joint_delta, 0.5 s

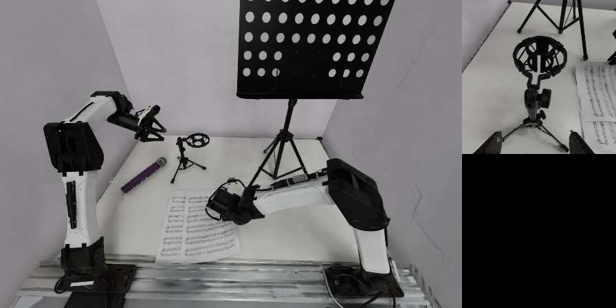R joints 71 119 78 -28 36 54, 237 -4 50, 64 9 -77, -17 99 -3, 9. L joints 6 131 129 -84 60 85, 461 299 229, 11 -85 -51, -99 -13 1, 61. Camera -169 14 676, 76 -1 -66, 1 -100 2

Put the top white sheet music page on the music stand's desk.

R533286417556530285491 L500500500500500500501
